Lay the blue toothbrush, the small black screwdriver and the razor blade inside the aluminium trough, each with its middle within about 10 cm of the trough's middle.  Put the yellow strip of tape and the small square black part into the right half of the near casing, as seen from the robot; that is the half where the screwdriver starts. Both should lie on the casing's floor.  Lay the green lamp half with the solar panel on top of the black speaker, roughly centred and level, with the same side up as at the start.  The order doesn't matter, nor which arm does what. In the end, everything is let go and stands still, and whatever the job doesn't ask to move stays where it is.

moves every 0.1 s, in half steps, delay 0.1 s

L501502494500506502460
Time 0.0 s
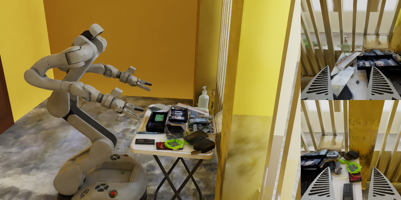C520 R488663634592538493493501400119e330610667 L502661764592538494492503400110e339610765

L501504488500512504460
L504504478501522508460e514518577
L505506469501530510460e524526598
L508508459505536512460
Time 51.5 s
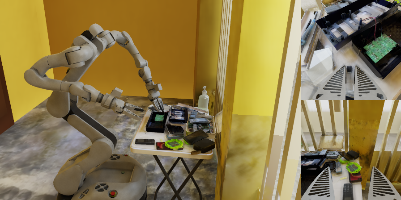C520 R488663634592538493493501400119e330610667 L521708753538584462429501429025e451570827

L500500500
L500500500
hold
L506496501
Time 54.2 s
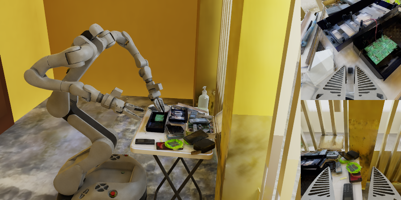C520 R488663634592538493493501400119e330610667 L522708753539584462430501429025e451570827

hold
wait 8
L500502500
hold
hold
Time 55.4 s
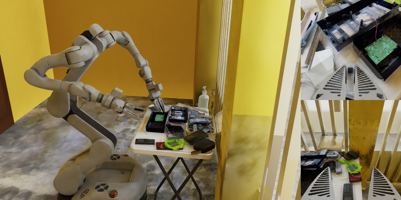C520 R488663634592538493493501400119e330610667 L523708753539584462430501429025e452570827

hold
hold
hold
L500502500
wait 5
L500502500
hold
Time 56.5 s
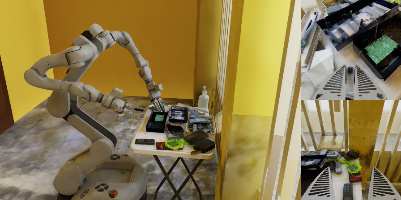C520 R488663634592538493493501400119e330610667 L523708752539584462430501429025e452570827

hold
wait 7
L498502500500500500495
L498502500500500500495
L498502502500500500493
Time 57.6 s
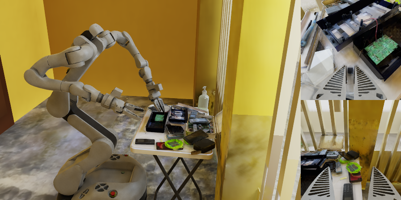C520 R488663634592538493493501400119e330610667 L523708752539584462430501429019e452570826

L498502502500500500493
L498502500500500500493
L498502500500502500494
L498502502500502500495
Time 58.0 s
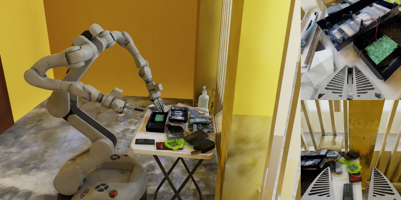C520 R488663634592538493493501400119e330610667 L523708752539584462429501429012e452570826

L498502500500500500495
L498502500500500502495
L498502500500500502495
L496492500500500502507
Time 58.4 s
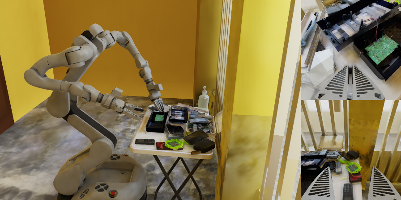C520 R488663634592538493493501400119e330610667 L523708752539584462429501429011e451570827

L496482500
L500458496
L502440496
L517446492
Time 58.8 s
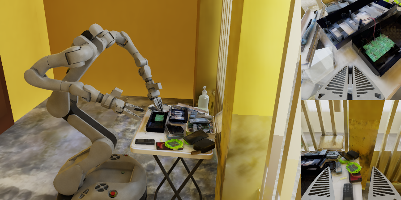C520 R488663634592538493493501400119e330610667 L521703753537585463430500429011e448569828

L525464491499500492500
L504490496
L496498496
L494500499
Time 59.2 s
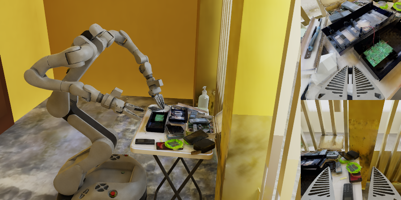C520 R488663634592538493493501400119e330610667 L523700753539584463430501429011e446568828

L494500499
L496500498
L496500500
hold
hold
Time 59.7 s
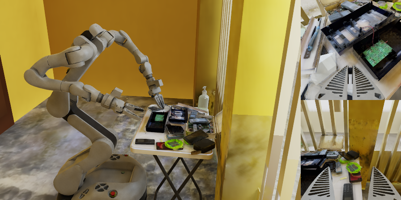C520 R488663634592538493493501400119e330610667 L522700753538585463430500429011e448565827

hold
L500482500504500504500
L498466498509500509500
L504448481511508509500
L495452468513514509500
L486472441508522503500e555458464
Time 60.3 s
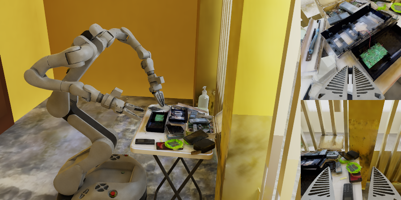C520 R488663634592538493493501400119e330610667 L522691749532589467428500431011e453559824

L481490417502528500500e556478462
L469506393498532500500
L469508375494536499500
L468508369494540499500
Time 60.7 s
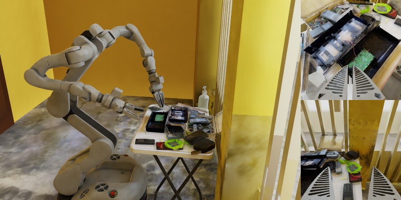C520 R488663634592538493493501400119e330610667 L519689728526588460415501448011e465554815

L471508370494540499500
L475508376494538497500e564518437
L476508380494536497500e556526440
L472528408496528500500
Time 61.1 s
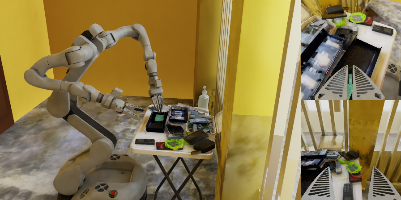C520 R488663634592538493493501400119e330610667 L514689703516585450404501472011e478555802

L480538428496522500500
L491554455498514500500
L498568476498508500500
L499560488e517552486
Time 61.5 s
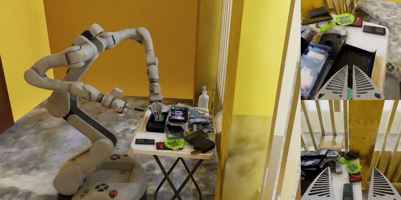C520 R488663634592538493493501400119e330610667 L512701694510585448402501482011e486562793

L497548492e510546495
L498532498
L500520498
L505504493498500498514
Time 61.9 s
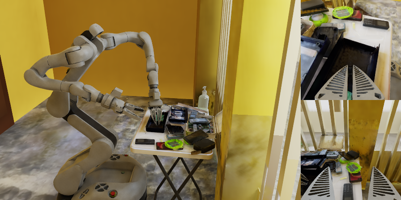C520 R488663634592538493493501400119e330610667 L511707694509585448402500483011e487568792

L507500493498500498511
L507496493500500498506
L508496495
L506496495
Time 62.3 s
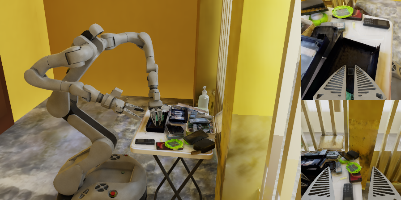C520 R488663634592538493493501400119e330610667 L511707693510585448402500482022e488568792

L506496497
L506496497
L504498498
hold
hold
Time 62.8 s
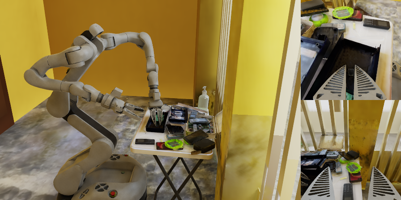C520 R488663634592538493493501400119e330610667 L512707693510585448402501482022e487567792

hold
L500482500
L500466500
L499440494
L499422490
L503424470506500501500
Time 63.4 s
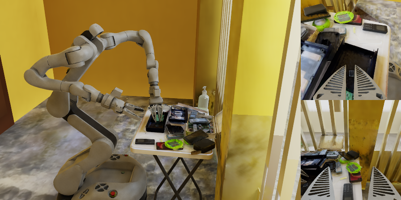C520 R488663634592538493493501400119e330610667 L512696692510585448402501482022e487562791

L505436451510500501500
L506464423516502500500e527478415
L508486405520502502500e536494380
L499510394523502506500
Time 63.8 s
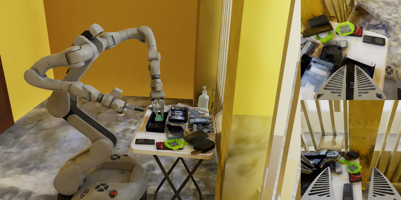C520 R488663634592538493493501400119e330610667 L515686677510589456402501481022e489555776

L502512385525504505500
L504512381525504505500
L500512379525502505500e473530312
L496528398521502504500e461548337
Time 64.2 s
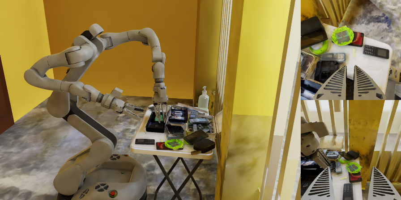C520 R488663634592538493493501400119e330610667 L518686654506595471402501482022e489557744

L490550421517502504500
L491566449510502503500
L491574467506502501500
L490562483
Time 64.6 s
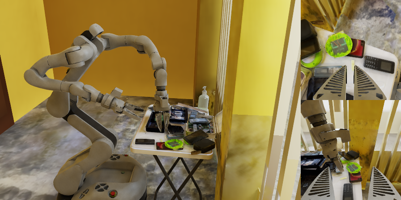C520 R488663634592538493493501400119e330610667 L519697643505598479402501482022e482566722

L491546487
L496526496e502528500
L496512498e505516506
L495508507
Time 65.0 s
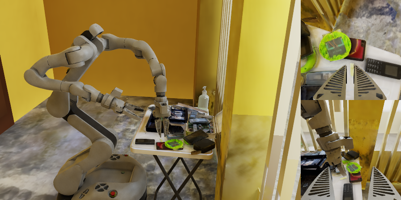C520 R488663634592538493493501400119e330610667 L518703641504597478401501483022e480572718

L499504506
L498504504
L496504504
L498504504
L498502502
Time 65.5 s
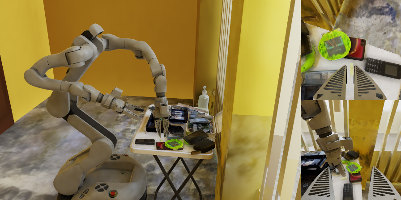C520 R488663634592538493493501400119e330610667 L518703641504598478401501483022e480573718

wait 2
L498508502
L498514502
L500516500
L504516496
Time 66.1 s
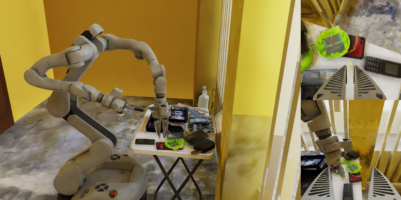C520 R488663634592538493493501400119e330610667 L517705642504598479402500483022e480574718

L503508494
L501506494
L503508494
L505510493e502520502
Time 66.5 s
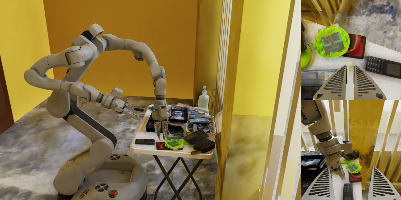C520 R488663634592538493493501400119e330610667 L517708642504598479401501483022e480576718

L503510494e502520504
L496514502
L502508502
L506502499
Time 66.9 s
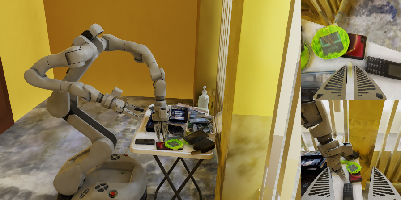C520 R488663634592538493493501400119e330610667 L517709642504598479401500483022e480578718

L504502498
L504502498
L504502498
L504500498
L504500498
L504502498
L504502498
L504500498
L504500498
L504500498
L504500498500500502500
L504500498
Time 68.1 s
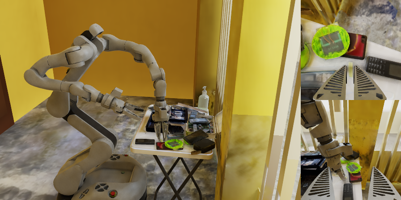C520 R488663634592538493493501400119e330610667 L517709642503598479402499483022e480578718

L504500496
L504500498
L504500498
L504500498
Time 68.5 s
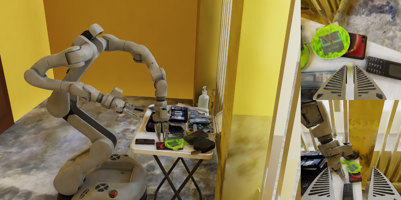C520 R488663634592538493493501400119e330610667 L517709642502598479402499482022e479578717

L504500498
L504500498
L504500498
L504500498
L504500498
L504500498500500498495
L504500498500500498495
L502500496500500498494
L498500496498500500494
L498500496498500500494
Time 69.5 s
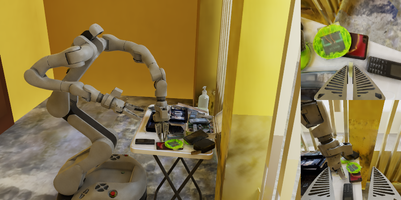C520 R488663634592538493493501400119e330610667 L518710642504598479402500482012e479578717

L498500496498500500495
L498500496500500500495
L498500496500500500495
L498500496500500500495
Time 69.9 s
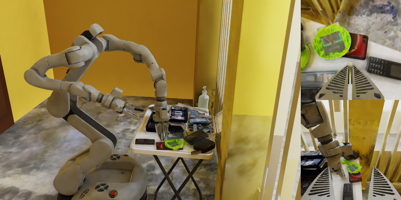C520 R488663634592538493493501400119e330610667 L518710642504598479402500482008e480578717

L498500498500500500495
L498490498500500500507
L500480500
L502456500
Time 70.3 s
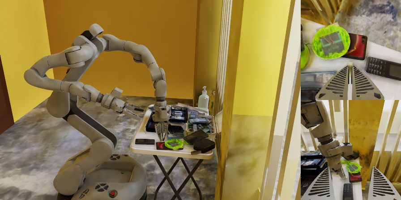C520 R488663634592538493493501400119e330610667 L517708641503598479402500483008e480577718

L504440500
L506458499e512480519
L506482501e509498511
L499502506
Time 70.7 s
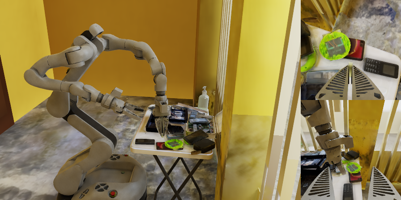C520 R488663634592538493493501400119e330610667 L517701641504598479402500482008e482573720

hold
hold
hold
L502482500
L502464502
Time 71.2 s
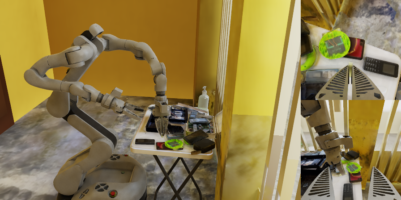C520 R488663634592538493493501400119e330610667 L517700641504598479402500482008e483572722

L499446514500504500500
L499436526500508500500
L498448555500516500500
L496464577500520500500
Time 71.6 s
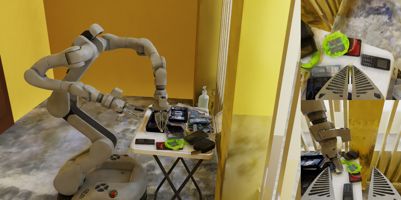C520 R488663634592538493493501400119e330610667 L515689649501598479400499491008e487565733

L494480601498526498500
L492490615498532498500
L490500614498532500500
L489502604498528500500
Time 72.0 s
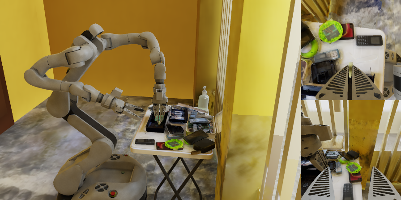C520 R488663634592538493493501400119e330610667 L512689671497598480401500513008e492559750

L491522573498520500500
L495540549498514500500
L494560523498508500500e510544521
L491574507e511560507
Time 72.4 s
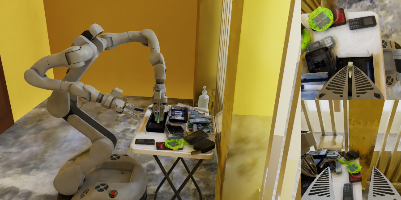C520 R488663634592538493493501400119e330610667 L513696680497598479402502522008e493560759

L488566499
L496550498
L498532496
L500520498
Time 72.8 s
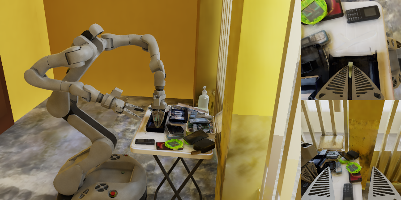C520 R488663634592538493493501400119e330610667 L511707681496598479402500522008e494567759

L500510498500500500514
L500504498500500500511
L500502498500500500506
hold
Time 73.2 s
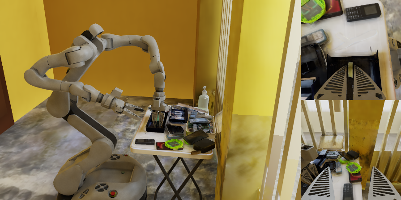C520 R488663634592538493493501400119e330611667 L511708680496598479402501522018e494568758

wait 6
R512508499501498506500 L500482500
R524514496501496510500 L500462500
R542516498501492514500 L502438502
R550520497502490518500 L502426504
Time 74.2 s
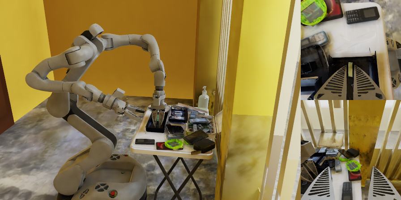C520 R491667633589545496495501400119e336621663 L511702680496598479402500522018e494565760

R550514499502492516500 L504432504
R556514498500492518500 L504434518e494466535
R562520496500488520500 L503432530e491466547
R560510494500490516500 L505444534
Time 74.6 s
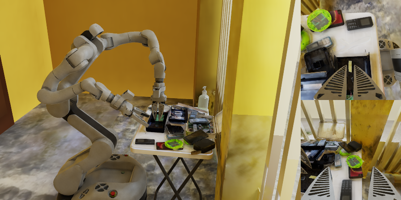C520 R500673632581558502501501400119e356643651 L510689682495598479402500522018e492557765

R557512492498492516500 L507458548
R555518490498490518500e620506297 L505466564
R534514482496494517500e580486325 L505480546
R536518478496494521500e595474327 L504480536
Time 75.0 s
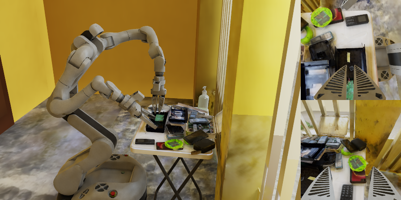C520 R508676634577564507507503400119e377651633 L511683692496598479402500521018e490552774

R547522471495494525500e621462331 L502484554
R561524464493492529500e643454345 L503482570
R568524461491492529500e651444362 L503482572e474496575
R573520452489492527500e643432383 L503482572e470498578
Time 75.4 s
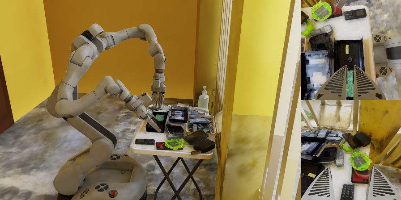C520 R516684634562578512514504401119e397645610 L511680706496598480402500522018e485550786

R575510448488494521500 L500484574
R567508465492494517500 L502484574
R562508474493494515500e590440455 L503480570
R552506479495494513500e576440462 L503480564
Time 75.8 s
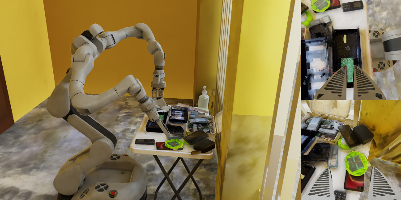C520 R524690630549586511520502402119e416636599 L511678719495598480402500522018e480549797

R549496473495498509500 L504482554
R541496484497498506500 L505486544e468508545
R527506493498498504500e533474491 L502490522e481510528
R518516496498498504500e516474484 L497496506
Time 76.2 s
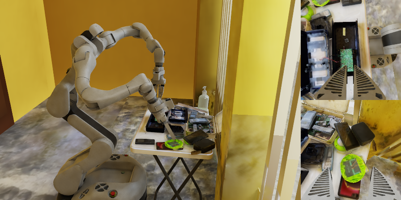C520 R530693628543590511522501402119e427630596 L511676728496598479402500522018e475549805

R517512486
R517508490
R510512497500500500500e505480485
R506512501e504472481
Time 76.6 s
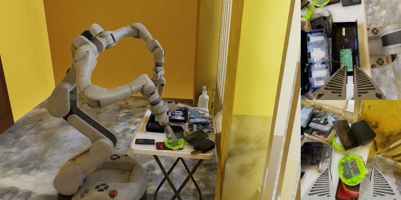C520 R532697628541590511523501403119e429627594 L511676728496598479402500522018e474550806

R515500486498500500500
R511502493
R508506495e505480487
R504510500e502476484
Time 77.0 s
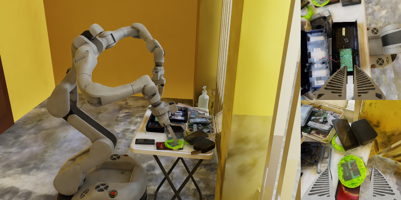C520 R532699628540591511523501403119e429624592 L511676728496598479402500522018e474550806

R513492491
R508492497
R502496502
R502498504
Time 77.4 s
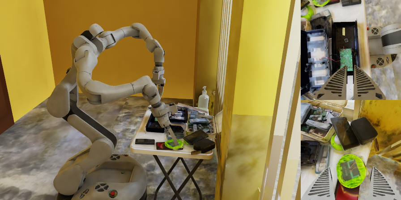C520 R534698626541591510523500403119e429622590 L511676728496598479402500522018e474550806

R502498504
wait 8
R500510500500494500500
R500520500500490500500
R499530494498490502500
R497536492498490502500e497486490
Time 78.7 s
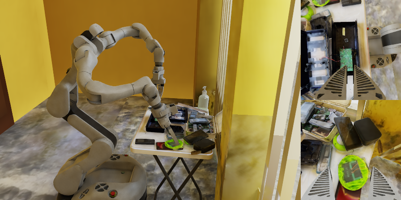C520 R533703628540591513529501404119e429621590 L511676728496598479402500522018e474550806

R497528494e497484488
R511508485
R507504487498502498495
R503504492498502500495
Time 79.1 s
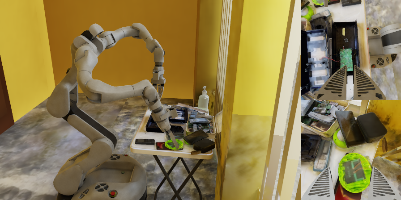C520 R534705628540591514531501405115e429620589 L511676728496598479402500522018e474550806

R501504492498502500493
R499502494500500500493
R498502496500500500493
R499504494498500500493
